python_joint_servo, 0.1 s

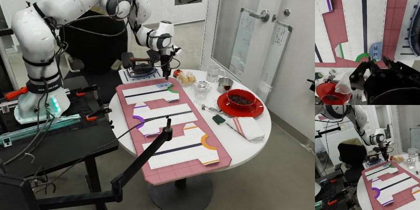R joints 5 65 12 -82 -20 144 38, 671 185 88, 1 -1 -100, 19 98 -1, 44. Camera -33 -1011 894, 38 71 -59, 88 -47 0
arm.servo_j([0.092, 1.126, 0.202, -1.423, -0.342, 2.518, 0.670])
arm.gripper.move(0.044)

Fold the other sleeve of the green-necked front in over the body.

arm.servo_j([0.088, 1.116, 0.206, -1.438, -0.336, 2.518, 0.668])
